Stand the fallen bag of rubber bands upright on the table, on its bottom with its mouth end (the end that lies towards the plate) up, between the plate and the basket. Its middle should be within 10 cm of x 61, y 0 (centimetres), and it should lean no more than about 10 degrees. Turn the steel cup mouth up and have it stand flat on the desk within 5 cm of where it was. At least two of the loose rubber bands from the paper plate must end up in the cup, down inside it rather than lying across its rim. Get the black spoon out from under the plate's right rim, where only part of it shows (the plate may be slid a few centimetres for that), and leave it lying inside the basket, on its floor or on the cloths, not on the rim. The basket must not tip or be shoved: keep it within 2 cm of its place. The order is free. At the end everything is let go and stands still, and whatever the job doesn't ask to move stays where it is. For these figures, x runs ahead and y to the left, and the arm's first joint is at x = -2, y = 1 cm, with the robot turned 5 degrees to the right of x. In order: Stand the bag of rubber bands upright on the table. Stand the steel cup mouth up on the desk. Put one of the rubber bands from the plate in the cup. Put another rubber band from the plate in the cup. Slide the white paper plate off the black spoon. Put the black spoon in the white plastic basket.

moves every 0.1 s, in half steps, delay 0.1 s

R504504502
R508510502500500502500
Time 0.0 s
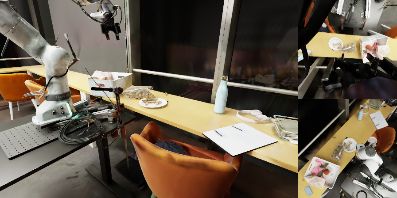C520 R440497536512597521418498557089e347444438

R518522506502498506500
R528532507504498510500
R546552515506494520500
R561568523511490528500
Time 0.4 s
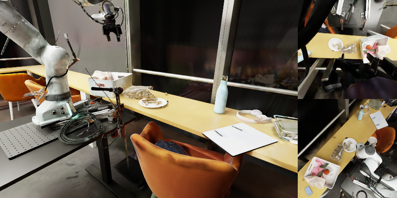C520 R442501536509597521418495557089e350442439

R581590532513486540492
R597602538515484548492
R615612543517484556488
R627620549517482562495
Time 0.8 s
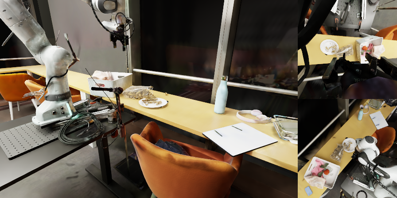C520 R451514538488595529419474552080e364438448

R633624549521464558490
R635624549525450551494
R609592542519456534495
R611602542532440521494
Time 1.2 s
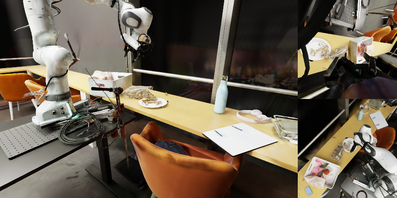C520 R466531543457582538425444534069e389438474

R613608540550422515494
R625614537568410502490
R637628533580404490495
R631640533583406476491
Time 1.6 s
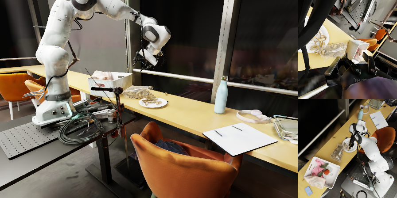C520 R480547548439570538423437492060e414454497

R621638535583408466495
R603634534581414464492
R587626534577420462495
R567622529569430466493
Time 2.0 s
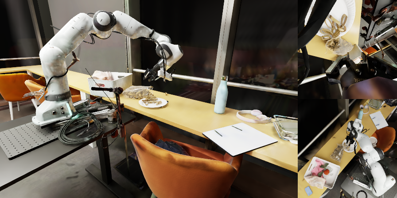C520 R496571552434566537430464438051e435479501

R553620523561440471500
R540598515544456479500
R532580511530470485500
R528552507518482490500
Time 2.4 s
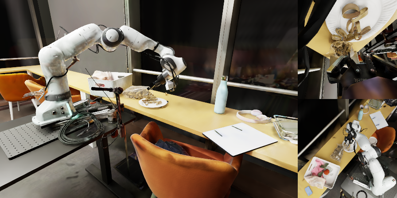C520 R501589555432564537448493415046e443497500

R522532506510488492500
R520514502506492494500
R516506500504494496500
R514502498504496496500
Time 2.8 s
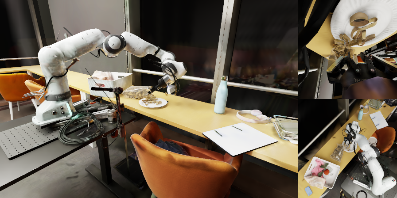C520 R503595556432564536451498413046e445505500

R510500496504496498500
R508498496
R508498496
R506498496
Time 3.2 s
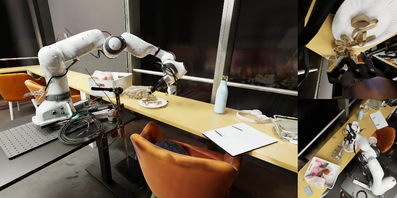C520 R503596556432564536452498412046e445506499

R506496496
R504496496
R502496496
R500498498
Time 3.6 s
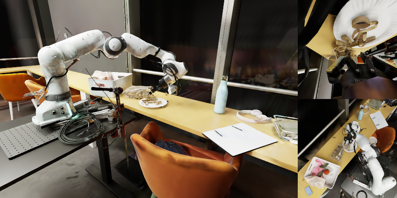C520 R504596556433565536452500412046e446507499

hold
hold
hold
hold
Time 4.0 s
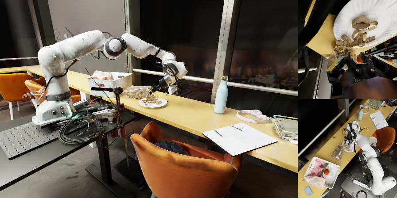C520 R504596556432564536453500412046e446508498

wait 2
R494500502
R490502504
R480506508
R472510513
R462514519
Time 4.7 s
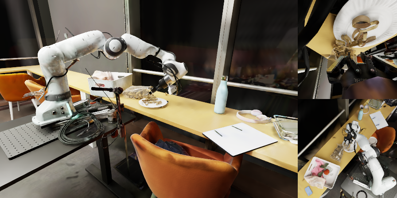C520 R503596556432564536454500411046e446508499

R458514523
R460510523
R462506519
R468502515500504496500
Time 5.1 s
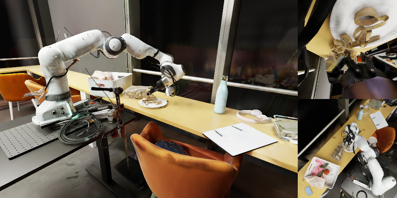C520 R499600559430563535455499411046e444506501

R472500511500506496500
R478496506500506496500
R480496504502506496500
R484494504502504496500
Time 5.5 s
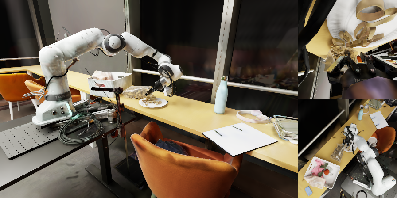C520 R495601561430563534455499411046e443503503

R488494504502504496500
R490494504500506496460
R492496504500506496460
R494496502500506496460
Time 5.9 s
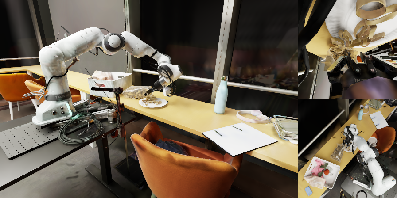C520 R494601561430563535455499411038e443502503

R494496504500504496467
R490496502500504498477
R488500498500504500486e496474496
R484504492500502504491
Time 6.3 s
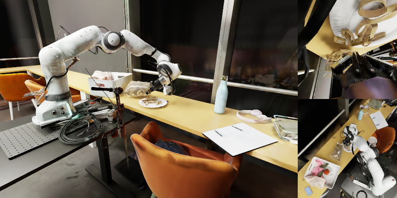C520 R496599563433565536454501411009e442499504

R486508490500502504492
R490508488500500504492
R496506490
R502502494
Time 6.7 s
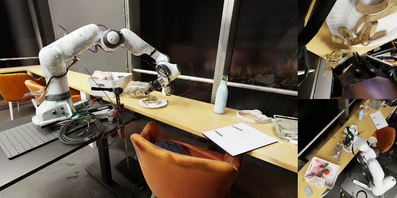C520 R493600562433564536453500412008e441497504

R504500496
R504498500
R504498502
R504498502
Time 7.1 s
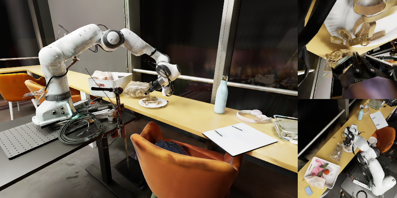C520 R493600561432564536453500412008e442497503

R504500502
R504500502
R504500502
R504500502
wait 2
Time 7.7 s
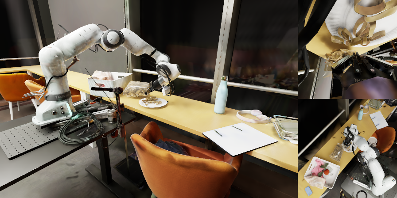C520 R494600561433564536453501412008e442496503

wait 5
R500496498498502500493
R500490498496502498493
R498472496492504492493
R498454494488506488493
R494436492482508480493
R486424490477510476493
R476422491477512476493
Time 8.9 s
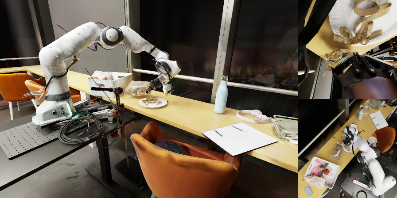C520 R496596561437569534452500412008e439492504

R468428487480512478493
R460424485477514474493
R456420481473516469493
R448410483467520461493
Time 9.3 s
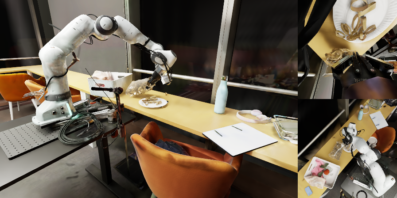C520 R496587562447580528449497414008e431477507

R438402487465520457493e358342479
R434410489469520459493e367362471
R434424489475518465493
R428432490475518465493
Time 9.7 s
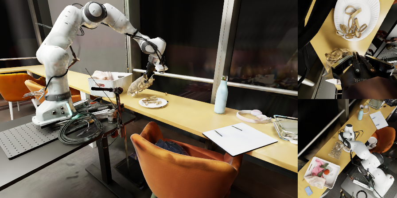C520 R492575563467593516443494418008e416461508

R426434492471520459493
R420434502469522455493
R412434514469522453493
R418446516475518459493
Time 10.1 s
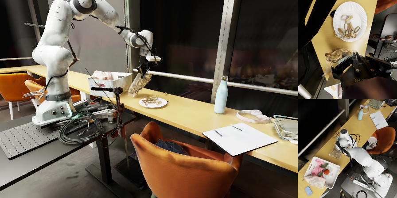C520 R485566564488599500435492424008e402450505

R428458512483516466493
R430466516481518462493
R428468522475520457493
R413474540471520449493
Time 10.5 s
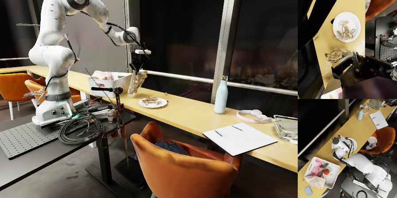C520 R476560568508598484429494430008e392446504

R399480556467522445493
R401490556467520449493
R415496554467520451493
R449506541475516461493
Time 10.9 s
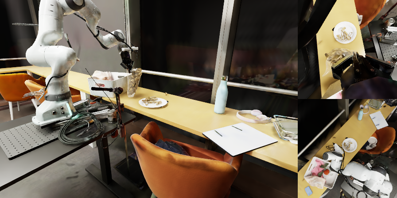C520 R461558577530589466423502436008e384446508

R475512531481514470493
R496514516490510480493
R506510506494508486493
R508502500498506490493
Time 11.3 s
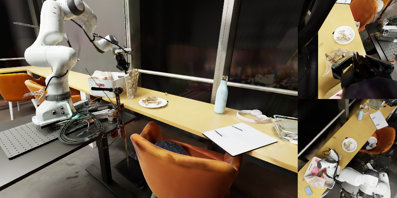C520 R455561582540581456421506439008e379451517

R504496498498504494493
R500494496500504496493
R500496494
R500496494
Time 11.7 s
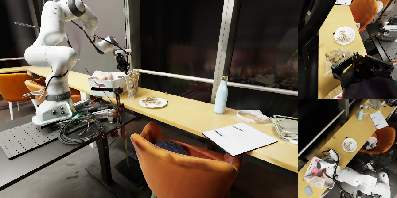C520 R455562582541579455421507440008e379452519

R500496494
R500496494
R500496494
R500496494
R500496496
R498496496
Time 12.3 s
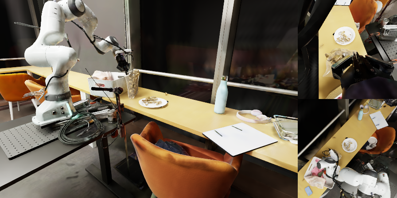C520 R456562582541579455420508441008e379452519

R498496498
R498498498
R496498500
R496498500
hold
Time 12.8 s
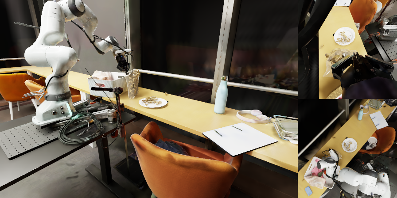C520 R456562582541579454420508441008e379452519

hold
hold
hold
hold
R500500498500500500533
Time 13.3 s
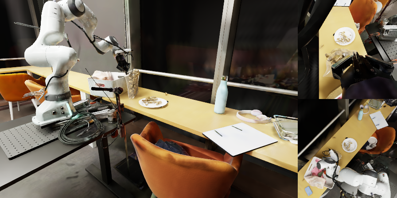C520 R456562582541579454420508441008e379452519

R500500498500500500533
R498500498500500500532
R496500498500500500522
R496502498500500502513
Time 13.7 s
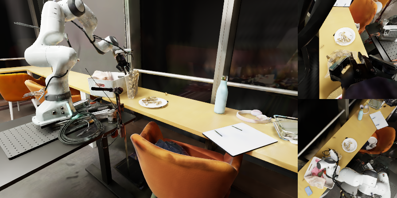C520 R456562582542579454420508441032e379452518

R496502498
hold
hold
hold
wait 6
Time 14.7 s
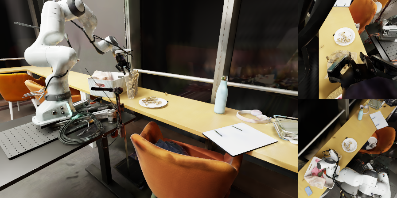C520 R455562582542579454420508441041e379452518

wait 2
R500496502
R500490502
R500474502
R500458500
R500442500
R502430500
R502432494
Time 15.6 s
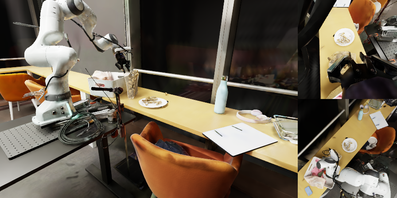C520 R455557581540579455419508442041e379450516

R502438486
R503462458
R504484432496496496500
R502512390496496496505
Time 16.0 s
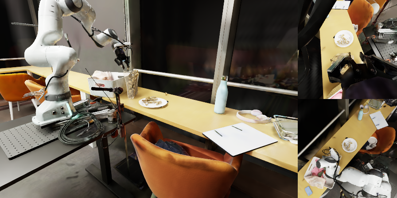C520 R455549578539580455419507442041e379446510

R497530360498496496505
R495544344502496496508
R490550336506496496500
R486552334508500498508
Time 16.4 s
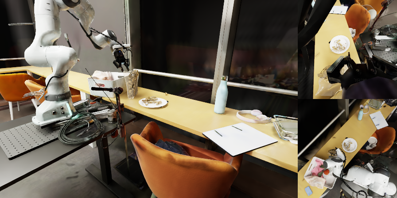C520 R455553558540577451419505442048e380441499

R484552334508504498500
R484552334506512500508
R486552336504520500500
R490550338502526500507
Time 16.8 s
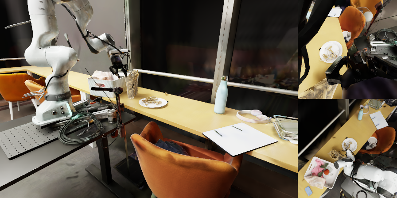C520 R453561532537576447416503445056e382437484

R494550342500528498500
R499550344496530496507
R499552344496532496500
R497558352494530496506
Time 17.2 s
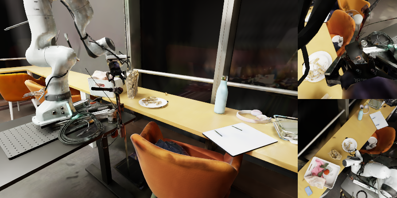C520 R450568506527574438409499459064e383436476

R495564358494528494500
R489570376496524494500
R488576392494522492500
R492568418496514492500
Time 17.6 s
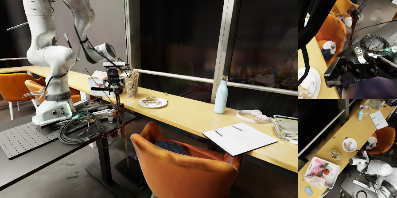C520 R446578484517571432404497473068e385436474

R501558440496508492500
R509542462498504492500
R513530474498502492500
R518520484500502494500
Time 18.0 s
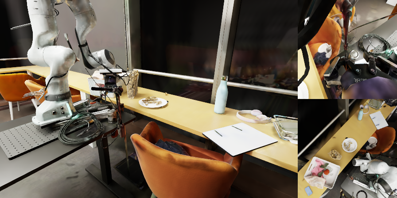C520 R442585475514570430403497477068e387437479

R520516488500500494500
R522512492502500494500
R522510492502500494500
R522508494502502494500
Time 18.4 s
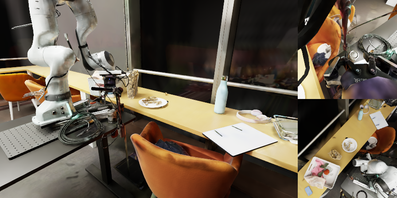C520 R442587473514569429403497477068e388437481

R524506493502502494500
R524506495502502494500
R524506495502502494500
R522504496
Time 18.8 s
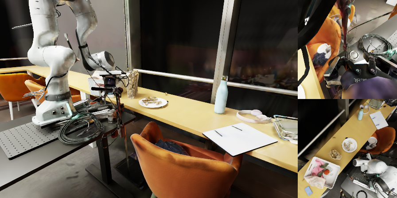C520 R442588473515570430403498478068e388437482

R518502498
R512500502
R508500502
R504498502
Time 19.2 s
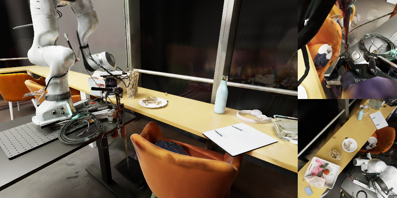C520 R444588472515570430402500478068e389438483

hold
hold
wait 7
R494504502500494500500
R492508502500488500500
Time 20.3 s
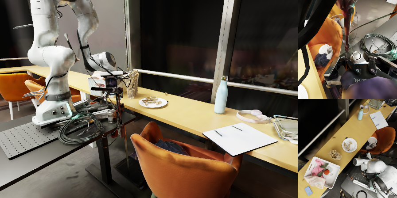C520 R445588472516569430402500478068e389438483

R486520502500478500500
R478532502502468500500
R474544501502464500500
R472552497500462502500
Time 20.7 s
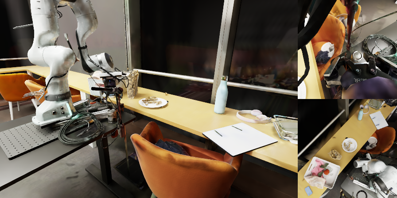C520 R445589473523569432405500469068e389438484

R480554488500472502500
R488552480498482502500
R497546476498492500500
R503542474
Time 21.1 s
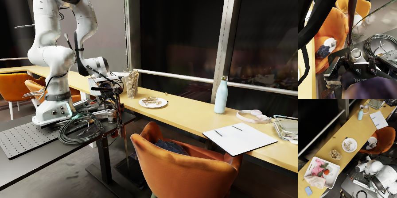C520 R442597472535570438412501452068e390439489

R505534476
R510526480
R510518484
R510514488
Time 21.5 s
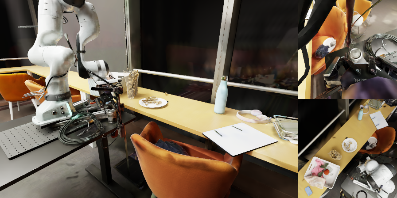C520 R442601470536570438413501451068e393442496

R508510490
R506508492
R504508494500502502460
R504508494500502502460
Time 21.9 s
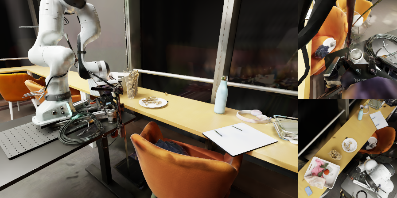C520 R443601469536569437413501451067e393443498

R502506494500502502460
R502506494500502502460
R500506494500502502460
R500506494500502502460
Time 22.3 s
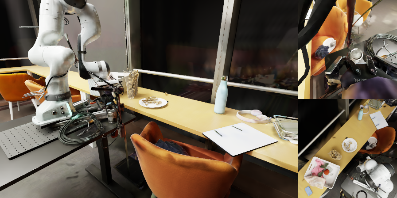C520 R443601469535569437413501451055e394444498

R500506496
R498506496
R496506496
R496506498
R496506498
R496506498
R496506498
R496506498
R496506498
R496506498
R496506498
R496506498
R496506498
R496506498
R496506498
R496506498
R496506498
R496500498
R498494500
R500476502
R504460506
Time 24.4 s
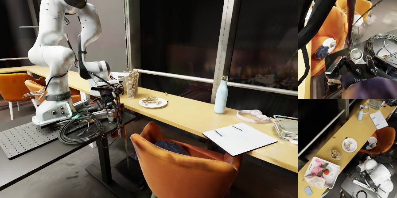C520 R444601468535569437412501452055e394443497

R508434512502504498490
R510412516504508494490
R515406530510522486490
R513410540516534480490
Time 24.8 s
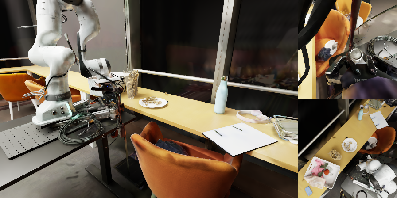C520 R448595469536568436411504455055e392440490

R529426561523552467490
R548440581529566455490
R576454596531586437490
R594466604530602425490
